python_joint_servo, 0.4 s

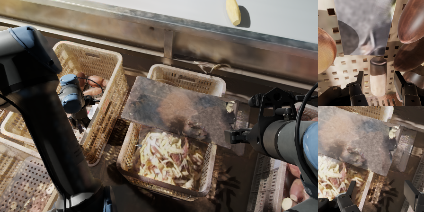R joints -50 -65 -133 -48 82 17, 408 -156 525, 40 15 -91, 35 -94 0, 69. L joints -50 -144 -109 -42 99 37, 393 493 54, -42 -15 -90, 4 -99 14, 46. Camera 152 -1 1053, 44 15 -88, 30 -95 -1
right.servo_j([-0.878, -1.137, -2.318, -0.842, 1.430, 0.299])
right.gripper.move(0.069)
left.servo_j([-0.866, -2.515, -1.898, -0.726, 1.735, 0.648])
left.gripper.move(0.046)

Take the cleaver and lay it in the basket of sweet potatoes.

left.servo_j([-0.866, -2.493, -1.900, -0.746, 1.735, 0.648])
left.gripper.move(0.048)
